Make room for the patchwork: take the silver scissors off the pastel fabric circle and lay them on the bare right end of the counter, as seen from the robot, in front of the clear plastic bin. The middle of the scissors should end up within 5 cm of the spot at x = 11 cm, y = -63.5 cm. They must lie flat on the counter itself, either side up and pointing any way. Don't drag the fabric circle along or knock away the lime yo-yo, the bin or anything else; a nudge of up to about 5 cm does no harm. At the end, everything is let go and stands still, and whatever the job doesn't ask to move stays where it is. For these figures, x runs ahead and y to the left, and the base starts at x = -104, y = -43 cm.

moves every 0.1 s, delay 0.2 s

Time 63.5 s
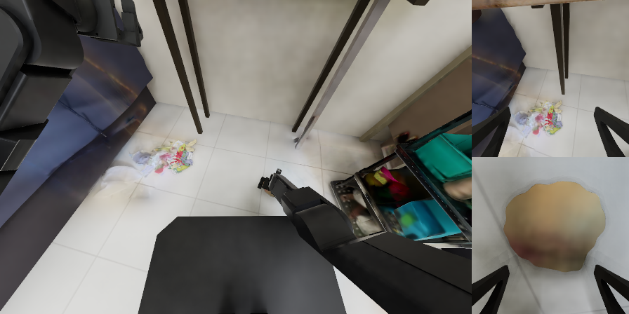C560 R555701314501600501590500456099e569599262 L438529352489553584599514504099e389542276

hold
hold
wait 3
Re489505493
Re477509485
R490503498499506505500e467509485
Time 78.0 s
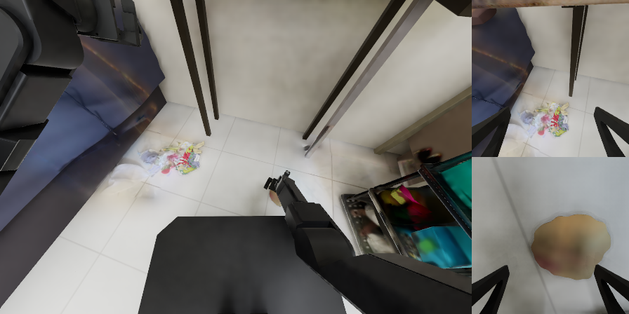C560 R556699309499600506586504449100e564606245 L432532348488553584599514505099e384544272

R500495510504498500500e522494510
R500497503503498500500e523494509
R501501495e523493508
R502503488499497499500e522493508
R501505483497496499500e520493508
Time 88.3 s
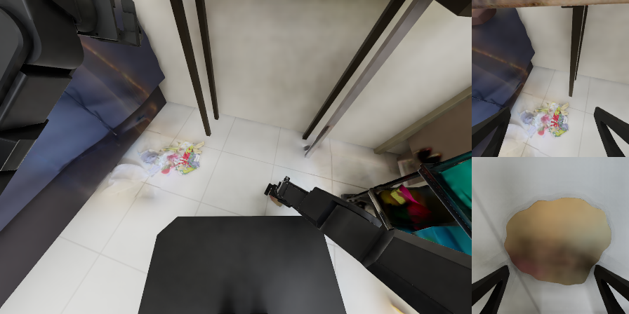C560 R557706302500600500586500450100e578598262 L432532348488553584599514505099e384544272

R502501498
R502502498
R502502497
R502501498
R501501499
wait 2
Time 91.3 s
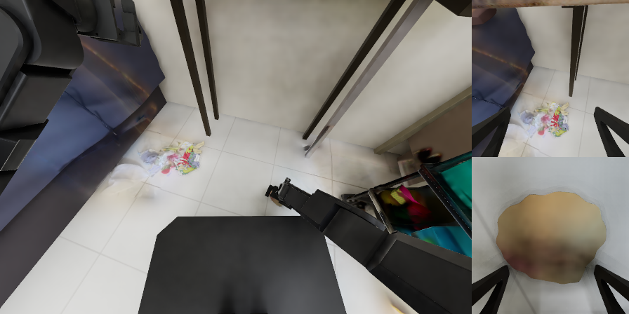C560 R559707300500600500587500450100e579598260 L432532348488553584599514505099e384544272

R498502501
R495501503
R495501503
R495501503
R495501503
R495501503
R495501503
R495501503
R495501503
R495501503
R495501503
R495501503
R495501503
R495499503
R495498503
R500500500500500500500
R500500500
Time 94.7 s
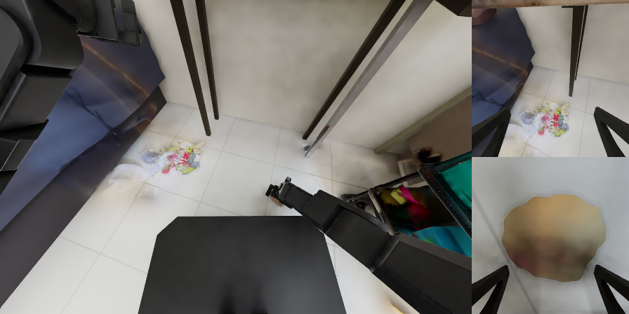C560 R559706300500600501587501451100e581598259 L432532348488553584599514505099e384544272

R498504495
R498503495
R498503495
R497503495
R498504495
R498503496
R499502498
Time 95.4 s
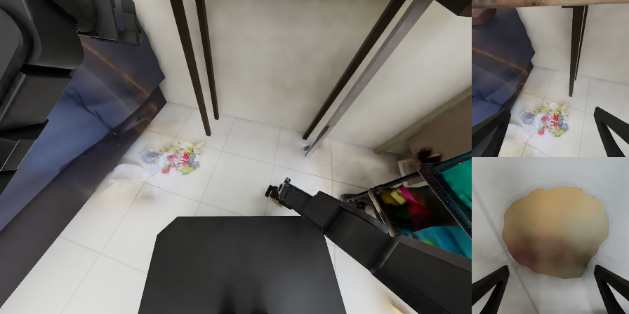C560 R558706299500600501587501451100e581598258 L432532348488553584599514505099e384544272

R499502500
R498502500
R501502499
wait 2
R500502500
R500502500
R501502500
R501503500
R501503500
R500503500
R497502502
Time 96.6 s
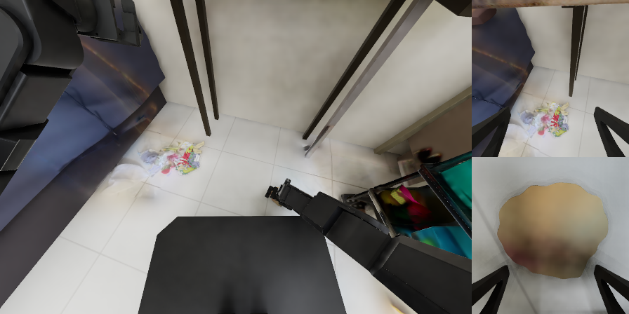C560 R559706298500600501587500450100e581598258 L432532348488553584599514505099e384544272

R497501502
R497501502
R497501503
R497502502
R498502501
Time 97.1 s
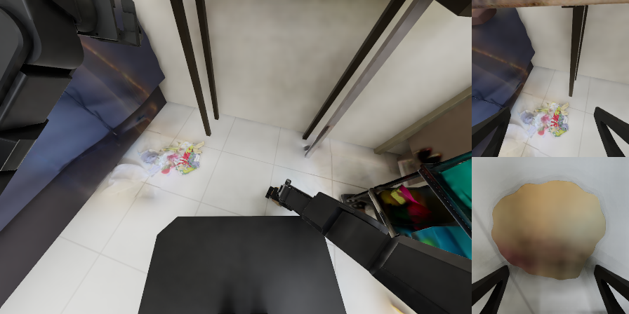C560 R559707298500600500587500450100e581598258 L432532348488553584599514505099e384544272

R500502501
R501502501
R501502501
R500501502
R499502502
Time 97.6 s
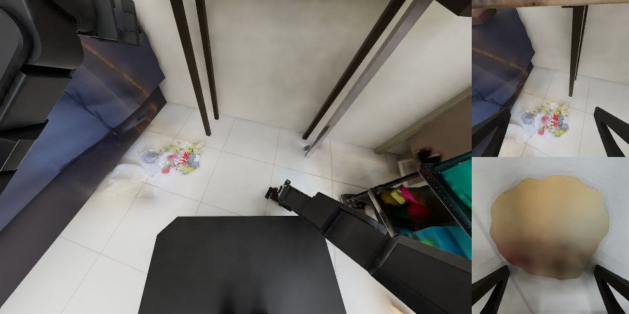C560 R558708297500600500587500450100e580599258 L432532348488553584599514505099e384544272

R499502502
R500500500
hold
hold
hold
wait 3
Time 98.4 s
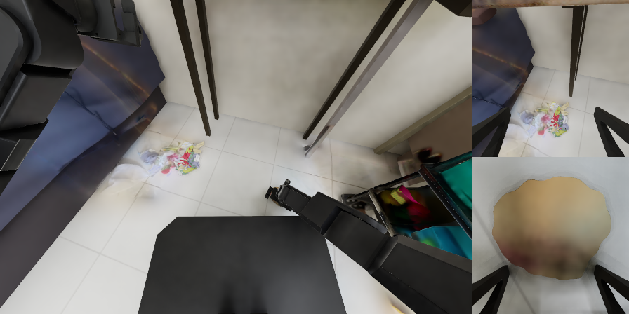C560 R558707298500600500587500450100e580599258 L432532348488553584599514505099e384544272

hold
R501502499
R501502499
R502502500
R502502501
R503502501
R502502502
R502502501
R503503501
R504502502
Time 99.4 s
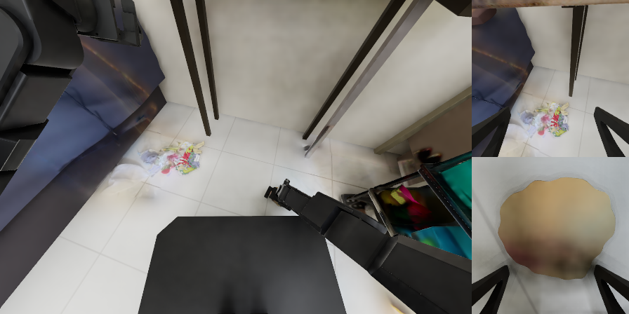C560 R557707298499600501587501451100e580599258 L432532348488553584599514505099e384544272

R504502503
R504502504
R505502504
R506502505
R506502505
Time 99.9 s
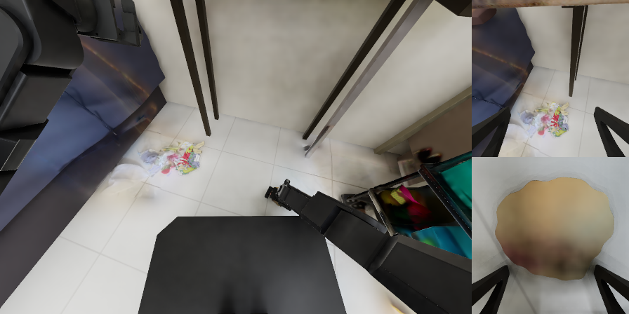C560 R558707298499600500587501451100e580598258 L432532348488553584599514505099e384544272

R506502505
R506502505
R506501505
R506501505
R505502505
R504502505
R505502505
R506502505
R506501505
R506501505
R505502505
R504502505
R505501505
R506502505
R505502505
R505501505
R506501505500500498500
R504500506
R505500506500500497500
R503500505
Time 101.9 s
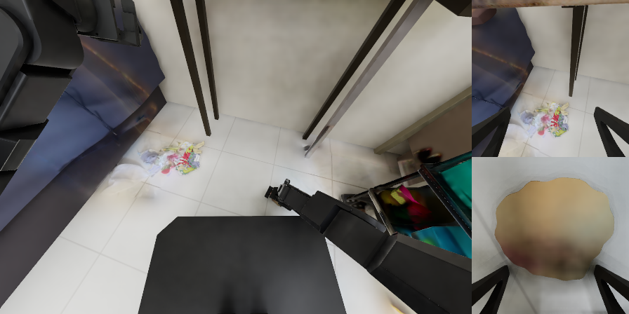C560 R558708298499600499587501450100e579598259 L432532348488553584599514505099e384544272

R502501505
R501501504
R499501504
R497501502
R498501501
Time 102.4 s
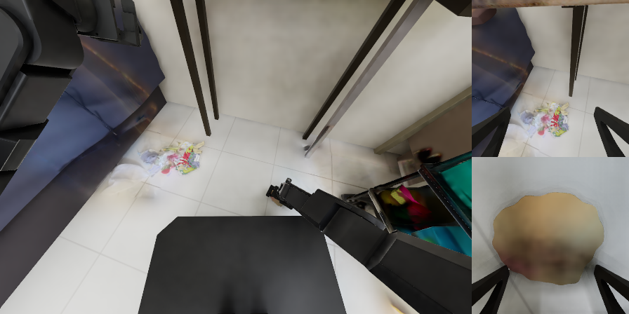C560 R560707300501600499586499449100e579598260 L432532348488553584599514505099e384544272

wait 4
R500502500
R500502500
R501502499
R500502499
R500502500
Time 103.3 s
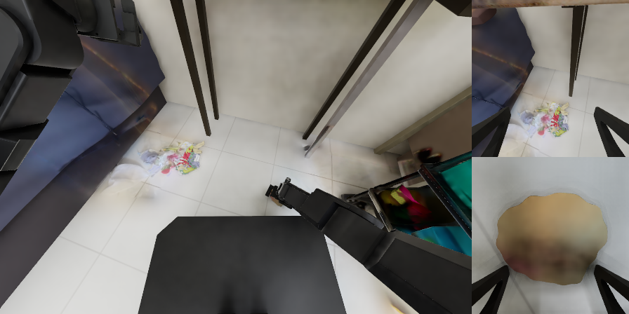C560 R559707300501600499586499450100e579598261 L432532348488553584599514505099e384544272

R499502500
R500502500
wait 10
R500502500
R500502500
R500502499
R500502500
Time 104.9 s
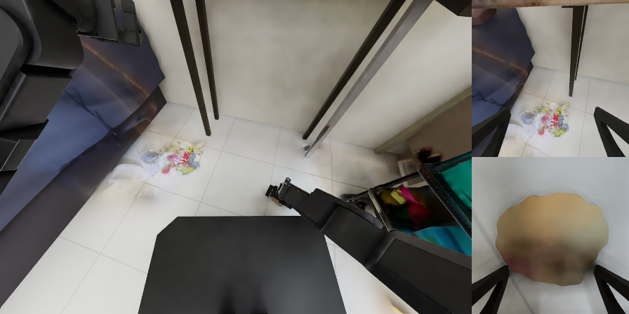C560 R559708300501600499587499450100e578598261 L432532348488553584599514505099e384544272

R500502500
R500502500
R500502499
R500502499
R500502499
R500502500
R500502500
R500502499
R500502499
R500502500
R500502499
R500502500
R500502499
R500502499
R500503499
R500502500
R500502499
R500502499
R500502499
R500502500
R500502500
R500502500
R500502499
R500502499500500500495
R500502499500500500495
R501502499
R501502499
R501502499
R501502499
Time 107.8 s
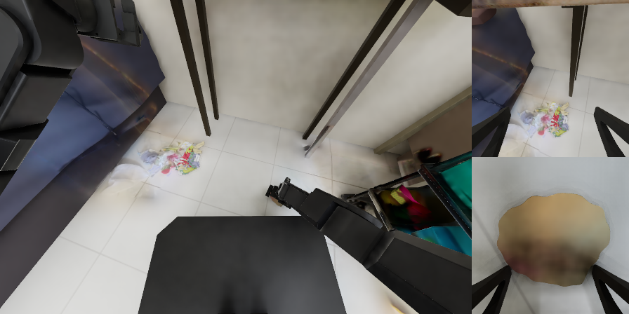C560 R559708300501600499587499450095e578598261 L432532348488553584599514505099e384544272

R501502499
R501502499
R501502499
R501502499
R501502499
R501502499
R501502499
R501502499
R501502499
R501502499
R501502499
R501502499
R501502499
R501502499
R501502499
R501502499
R501502499
R501502499
R501502499
R501502499
R501502499500501499495
R501502499500501499495
R501502499
R502502498
R502502498
R502502498
R502502498
R502502498
R502502498
R502502498
R501502499
R500502500500500500495
R501502499500500500495
R502502498
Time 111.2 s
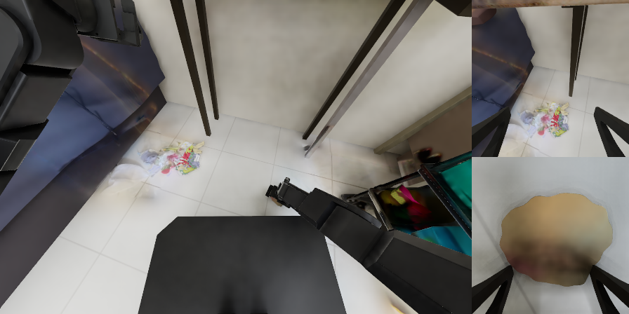C560 R558708301501600500587499450089e578598261 L432532348488553584599514505099e384544272

R502502499
hold
R501502499
R501502498
R502502498
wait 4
R500500500499500500505
R500499500500500500505
R499500500500500501514
R498500499501499502512
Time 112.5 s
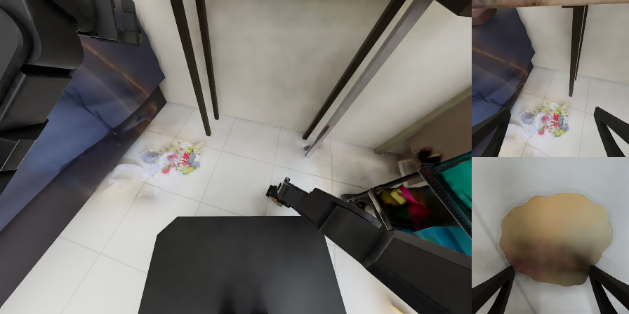C560 R559708301501600499586499450087e578598261 L432532348488553584599514505099e384544272

R498500498501499501507
R497500498
R495500498501499502500
R495500499
R497501499
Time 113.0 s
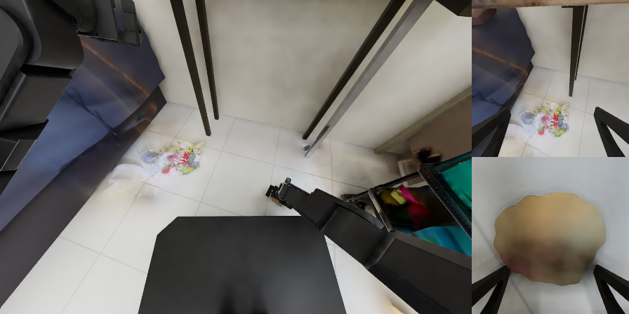C560 R559707300501600499586498450099e578598261 L432532348488553584599514505099e384544272

R497500500
R498500500
R498500500
hold
R499501499
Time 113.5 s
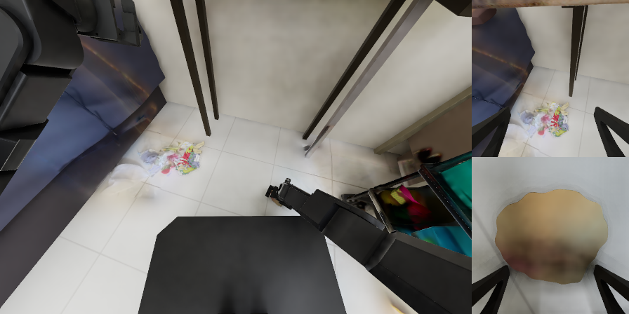C560 R559707300501600500587499450099e579598260 L432532348488553584599514505099e384544272

R499501500
hold
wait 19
R500502501
R501502501501500501500
R500503500
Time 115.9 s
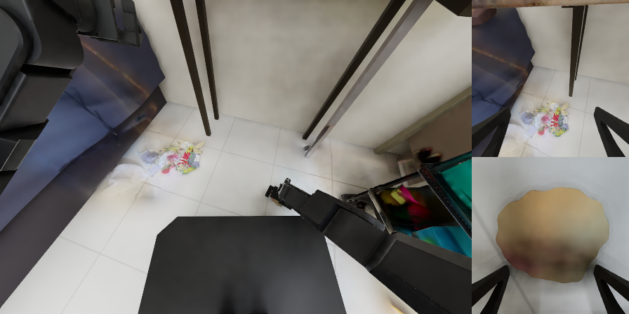C560 R559707299500600500587500450099e579598260 L432532348488553584599514505099e384544272

R502502500
R501502500
R501503500
R501503500
R502503499
R499503499
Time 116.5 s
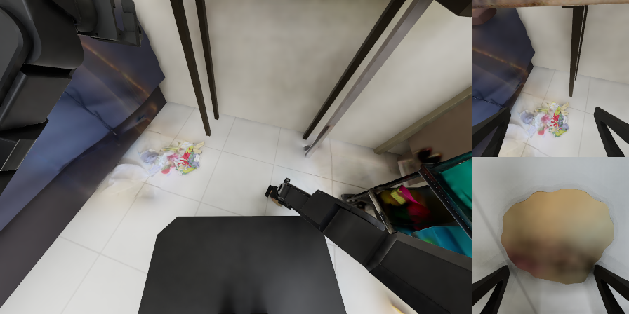C560 R558707300499600501587501451099e579598260 L432532348488553584599514505099e384544272

R499503499
R500503499
R501503499
R500503499
R500503499
R500503499
R501503498
R501503498
R500503499
R499503499
R500503499
R501503499
R501503499
R500503498
R500504498
R500504499
R501504499499500499500
R502504498
R502504497
R502504497
R502504498
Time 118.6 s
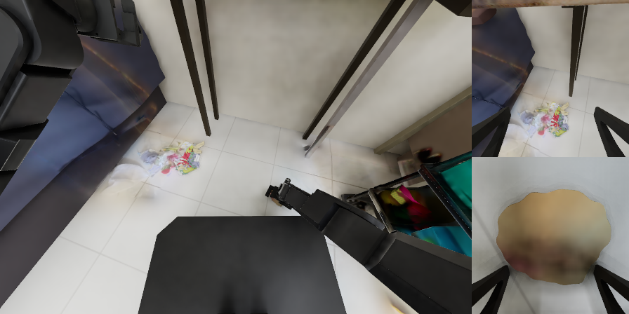C560 R559708300499600500587501450099e579598260 L432532348488553584599514505099e384544272

R501503499
R502504498
R502504498
R502504498
R502504497
R502504497
R502504498
R502504498
R502504498
R502504498
R502504497
R502504497
R502504498
R502504499
R502504498
R502504497
R502504498
R502504498
R502504498
R502504498
R502504498
R502504498
R502504498
R502504498
R502504497
R502504497
R502504498
R502504499500500498500
R502504499
R502504498
R502504498
R502504497
R502504497
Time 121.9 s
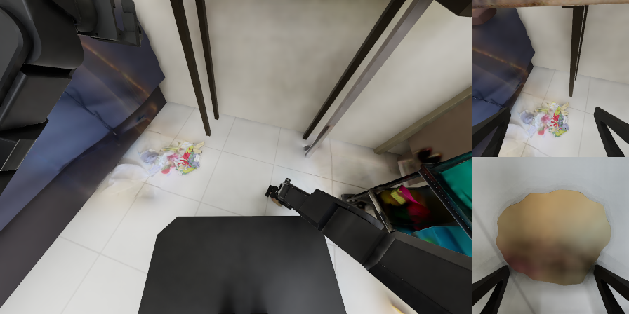C560 R559708300500600500586500450099e578598260 L432532348488553584599514505099e384544272

R502504498
R502503499
R502504498
R502504498
R502504498
R502504498
R502504498
R502504498
R502504498
R502504497
R502504497
R502504498
R502503499
R502504498499499499495
R502504498499499499495
R502504497
R498501500
R499501498
R498502499
R497502499
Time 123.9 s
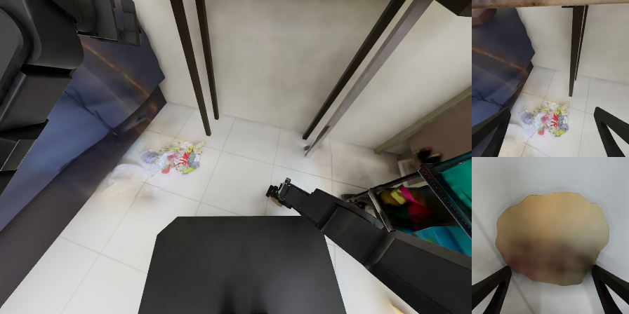C560 R559708300500600499586499449094e578598261 L432532348488553584599514505099e384544272

R497501500
R496501500
R496502500
R498502499
R500501499500500500495
R499501500501499500495
R499502499
R498502498
R499502498
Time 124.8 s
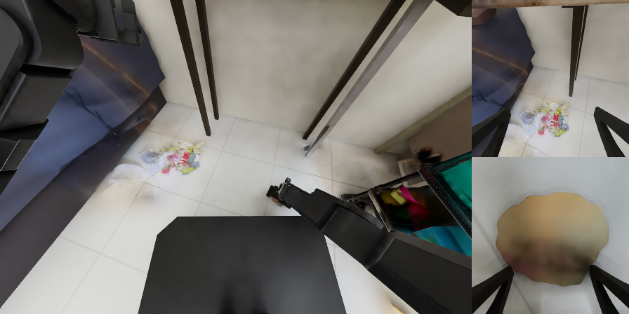C560 R559708300501600500586499450089e578598261 L432532348488553584599514505099e384544272

R499502498
R499502498
R499502498
R499502498
R500502498
R500502498
R500502499
R500502499
R501502499
R501502499
R501502499
R501501499
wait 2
R499502499
hold
R501502499
R501502499
hold
R500501500499500500495
R500502500499500500495
R501501501
R502501501
R501501502
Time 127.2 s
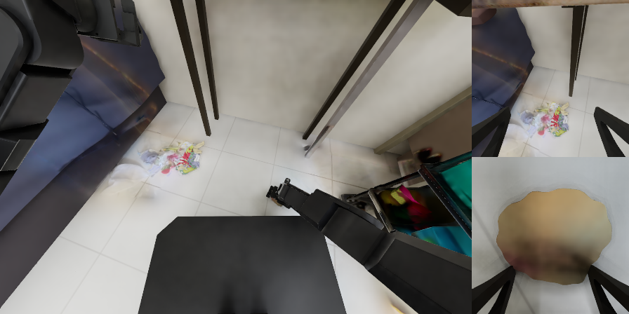C560 R559708300500600500587500450085e579598260 L432532348488553584599514505099e384544272

R501501501
R501501501
R501501501
R501501501
R501501502
R501501502
R502501501
R501501501
R501501501
R502501502
R501501501
R502501501
R501501502
R502501501
R502501501
R502501501
R501501502
R501501502500501499495
R502501501500501499495
R501500501
R502499501
R502498502
R499497502
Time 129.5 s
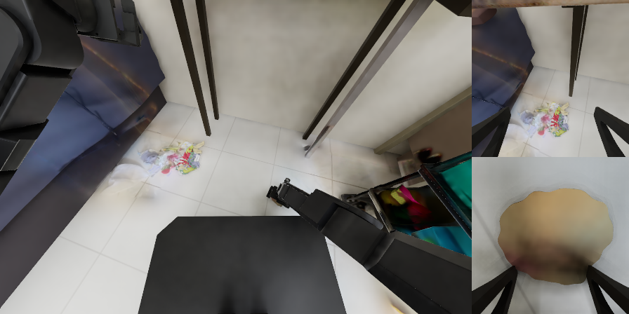C560 R558708300501600500587499450080e578598260 L432532348488553584599514505099e384544272

R499494502
R499493503
R499491506
R498490509503499501500
R497490509503499502500
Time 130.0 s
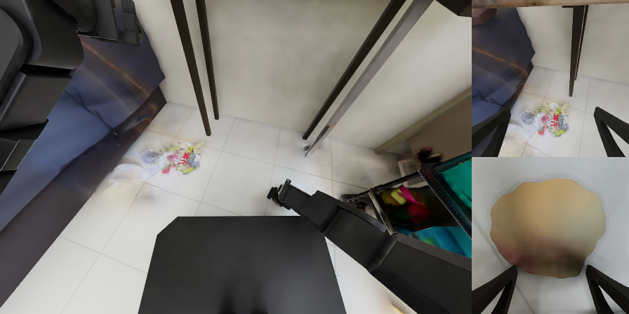C560 R559707298502600497586497449080e580598259 L432532348488553584599514505099e384544272

R498491506
R499494506
R498496507
R498497507
R498496507
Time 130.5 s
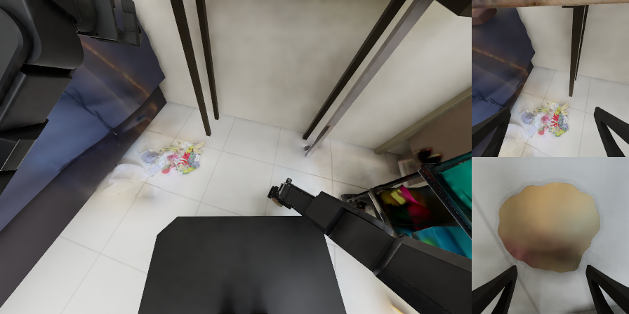C560 R559704298501600498586498449080e583598258 L432532348488553584599514505099e384544272

R498497507
R499498506
R501499504
R501499504
R501499504
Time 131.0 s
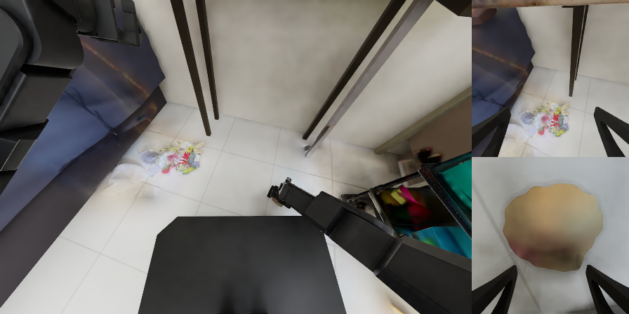C560 R558703299500600499586499450080e583598258 L432532348488553584599514505099e384544272

R500500502
hold
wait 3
R500503501500500500520
R501505501500500500520
R501508500499500499512
